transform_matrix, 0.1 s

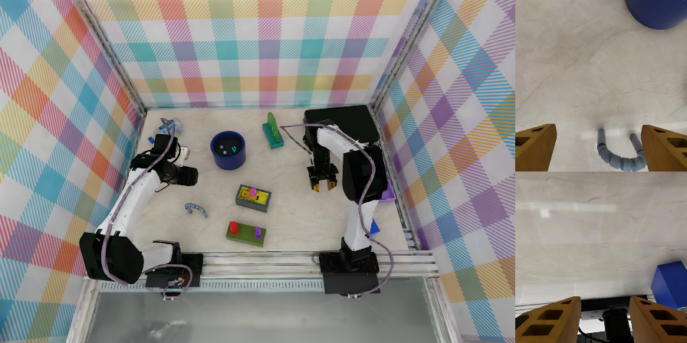R 258 -238 89, -43 -16 -89, 10 -99 13, 35. L 270 274 168, 37 -5 -93, -12 -99 0, 64. Camera -172 1 967, 50 1 -87, -1 -100 -1
right matrix: 0.898 0.103 -0.428 0.258 0.037 -0.986 -0.160 -0.238 -0.438 0.128 -0.890 0.089; gripper: 0.035
left matrix: 0.923 -0.120 0.366 0.270 -0.111 -0.993 -0.046 0.274 0.369 0.001 -0.930 0.168; gripper: 0.064

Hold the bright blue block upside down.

right matrix: 0.864 0.163 -0.476 0.239 0.087 -0.980 -0.177 -0.281 -0.496 0.111 -0.861 0.104; gripper: 0.036
left matrix: 0.924 -0.119 0.364 0.270 -0.109 -0.993 -0.047 0.274 0.367 0.003 -0.930 0.168
